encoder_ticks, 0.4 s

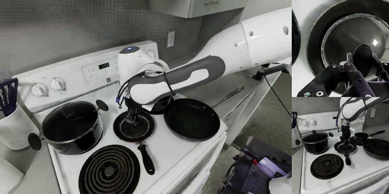R joints 21 31 2 -89 -1 120 -3, 641 270 67, -1 1 -100, -42 91 1, 35. Camera 287 548 589, 54 -54 -64, -71 -71 0
2289,2399,2068,1040,2034,3413,2013,35

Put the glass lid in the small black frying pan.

2294,2401,2067,1023,2029,3434,2018,0
